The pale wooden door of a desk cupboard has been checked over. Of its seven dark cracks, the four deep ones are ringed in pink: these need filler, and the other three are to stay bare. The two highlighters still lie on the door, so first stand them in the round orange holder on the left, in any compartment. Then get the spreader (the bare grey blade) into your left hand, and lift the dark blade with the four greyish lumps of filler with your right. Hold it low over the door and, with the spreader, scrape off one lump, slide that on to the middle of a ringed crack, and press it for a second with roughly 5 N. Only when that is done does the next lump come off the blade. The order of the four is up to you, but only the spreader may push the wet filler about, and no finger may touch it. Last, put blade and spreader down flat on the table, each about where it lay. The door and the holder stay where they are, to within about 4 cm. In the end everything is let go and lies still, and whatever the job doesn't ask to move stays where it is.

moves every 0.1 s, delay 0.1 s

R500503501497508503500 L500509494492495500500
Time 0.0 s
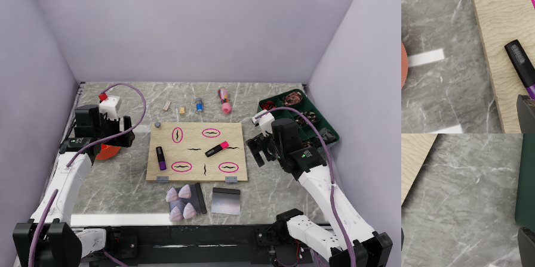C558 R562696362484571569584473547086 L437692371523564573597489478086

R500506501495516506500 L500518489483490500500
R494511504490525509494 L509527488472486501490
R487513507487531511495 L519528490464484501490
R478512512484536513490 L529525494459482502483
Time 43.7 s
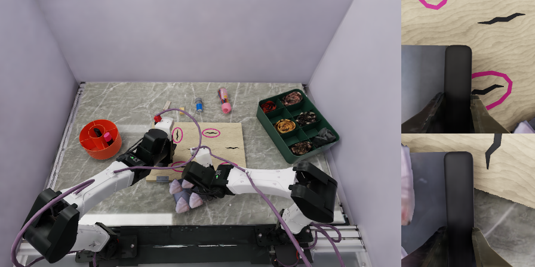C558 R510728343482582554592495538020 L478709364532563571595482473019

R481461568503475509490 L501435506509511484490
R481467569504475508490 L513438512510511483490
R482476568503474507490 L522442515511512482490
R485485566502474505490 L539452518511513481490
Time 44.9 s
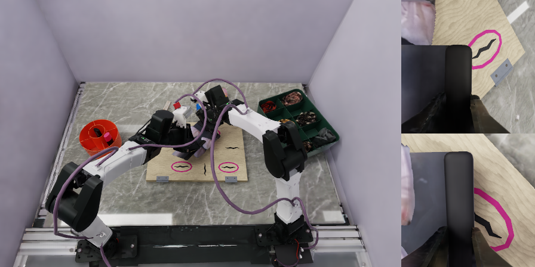C558 R512725402461584538568498573020 L504706369575552540566446448019

R494502522499490505490 L520485544511500490490
R494499516499492506490 L514479540512498491490
R494496514499494506490 L510475537513497491490
R492490511500495507490 L507469531513497492490
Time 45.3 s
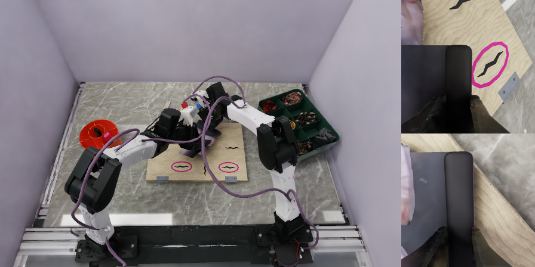C558 R513731407460586533563500577020 L509714374578552535563442448019

R491486509501496507490 L507465528514497492490
R490484507502496507490 L506462527514496492490
R490483507502497507490 L506463526514496492490
R490483508502497507490 L505464526514496493490
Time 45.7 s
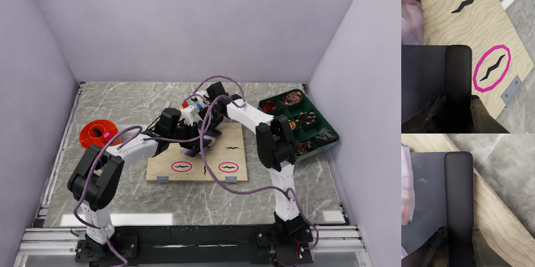C558 R514732407460586531562501578020 L509714375578552535562441447019

R490483508502497507490 L505464526513496493490
R492485508502497507490 L504467524512496493490
R495491504501498505490 L503475518510496495490
R498497501 L501485511507497497490
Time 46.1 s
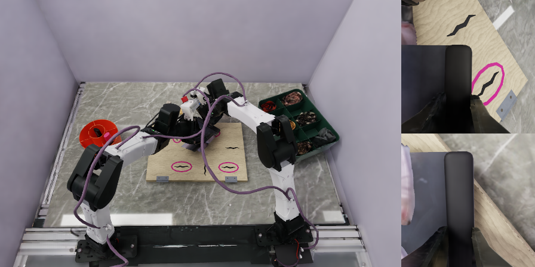C558 R512729409456584532561502579020 L510708379580546539560442444019

R498499500 L501491506504498498490
R498499500 L500494503503499499490
L500496501
L500498500
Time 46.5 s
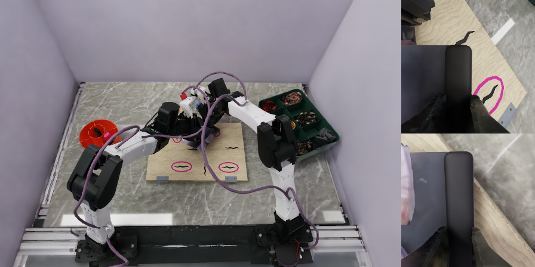C558 R511728409454583531560504580020 L511706382580542542560443443019

L500498499
L500499498
L500499498
L500499498
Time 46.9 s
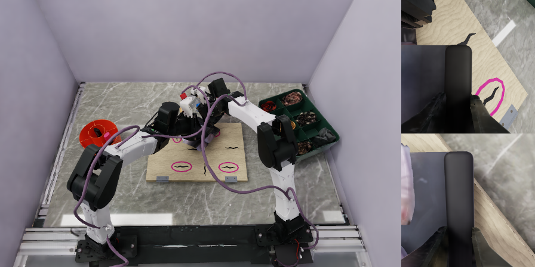C558 R511728409454583531560504580020 L511706382580542543560444443019

L500499498
L500499498
L500499498
L500499498
hold
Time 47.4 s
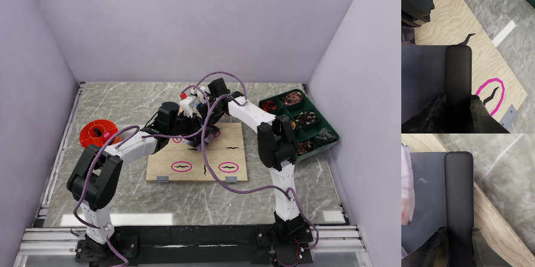C558 R511728410453583532560504580020 L511706382580542543560444443019

L500501498
L500502498
L500502498
L500503498
R501500501 L498504496498500501490
R501500501501500500490 L497505494497500501490
R501501501 L494507489496500502490
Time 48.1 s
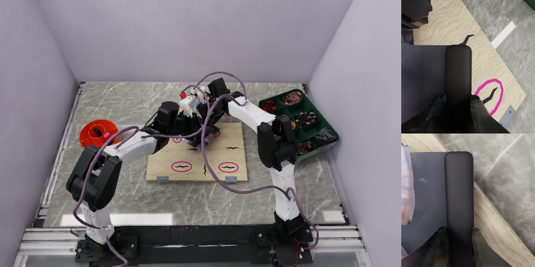C558 R511728410453583532560504580020 L511705382580541543560444443019

R501501501502501500490 L492510486495500502490
R501503500 L490514482494500503490
R502505499 L490516482493500503490
R502504499500501499490 L490516483494500503490
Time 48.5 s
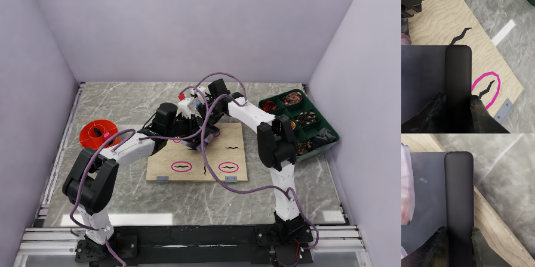C558 R511729410453582532560503580020 L509705379580542543560444443019

R502504499 L491514485495500503490
R502505499499500499490 L492515488496500502490
R502506499 L494517491496500502490
R502506499 L495521493496500502490
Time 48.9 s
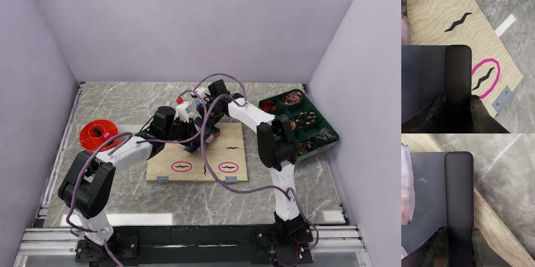C558 R511730410454582533561502580020 L507706375579544542561443445019

R502506498 L497523495496500502490
R501506498 L497522497497500501490
R501506498 L498521498
R501506498 L499519499
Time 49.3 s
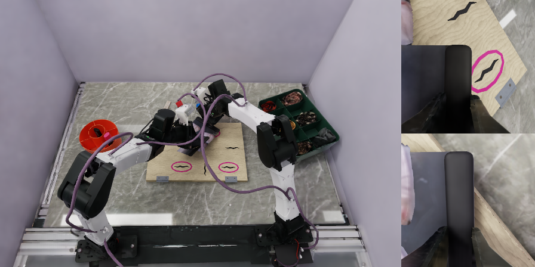C558 R511730410454582533561502580020 L506709374579546541562443446019

R502506498 L499517500
R502506498 L499516500
R501505498 L499516500497500501490
R501505499 L499517499497500502490
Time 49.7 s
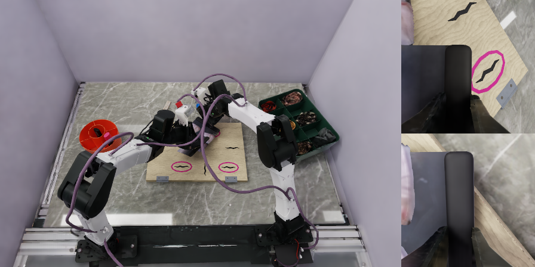C558 R511730410454582532560502580020 L506709374579545541561443445019

R500503499 L499517499497500502490
R500503500 L499516499497500501490
R500503500 L498514499497500501490
R501503500 L499508499
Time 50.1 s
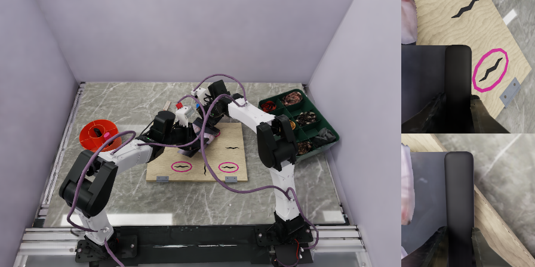C558 R512731410454583532560503580020 L506712374579547540562442446019

hold
L500497501
L500497501
L500498501
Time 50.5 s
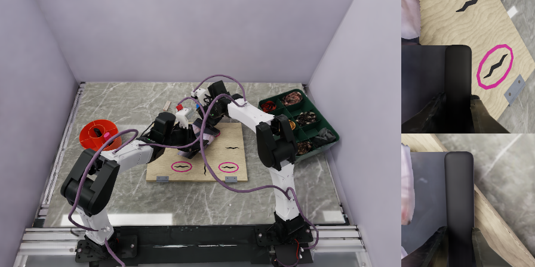C558 R512731410454583532560503580020 L506714373578548540562442447019

L500498501
L500498501
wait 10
L500502500500500501490
L500505500499500501490
L500506500
L500508500
L500509500498500501490
L500510500
L500510500498500502490
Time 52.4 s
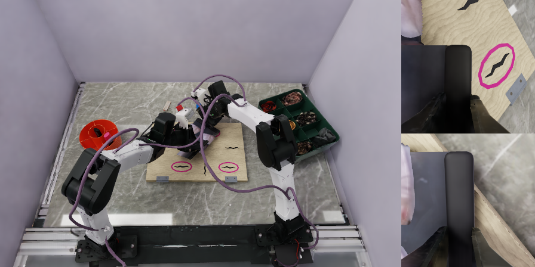C558 R512731410454583532560503580020 L506715373578548539562442447019

L500509500
L500509500498500501490
L500509500
L500510500498500502490
